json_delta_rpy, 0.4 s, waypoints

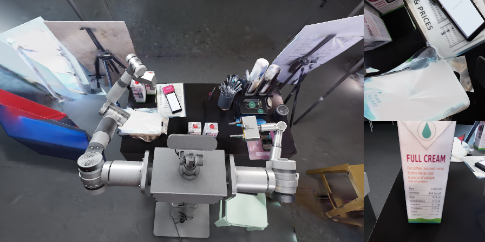R 375 -276 162, -5 98 -18, 100 5 1, 79. L 600 260 281, 22 -13 -97, -37 -93 4, 80. Camera -199 33 1310, 48 0 -88, 4 -100 2

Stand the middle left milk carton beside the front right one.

{"right": {"position": {"x": 0.1, "y": 0.1, "z": 0.0}, "grip": 1.00}, "left": {"position": {"x": 76.1, "y": 98.5, "z": -2.9}, "rotation": {"roll": 2.7, "pitch": 1.7, "yaw": 20.7}, "grip": 1.00}}
